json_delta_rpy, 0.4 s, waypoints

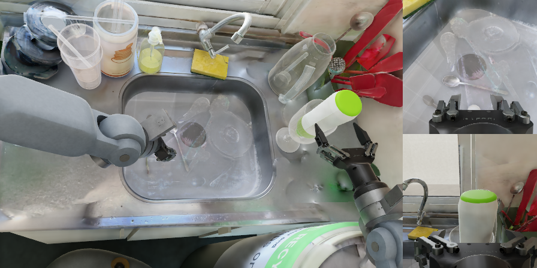R 562 -347 329, 88 37 -30, 38 -93 -1, 103. L 468 -8 90, 39 -36 -85, -67 -74 0, 53. Camera 137 48 988, 39 -14 -91, 25 -93 25

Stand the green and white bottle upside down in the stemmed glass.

{"right": {"position": {"x": -52.2, "y": -17.3, "z": 50.8}, "rotation": {"roll": 0.0, "pitch": -0.1, "yaw": 0.5}}, "left": {"position": {"x": -10.9, "y": 9.8, "z": 57.2}, "rotation": {"roll": 0.2, "pitch": 0.2, "yaw": 0.1}, "grip": 0.52}}
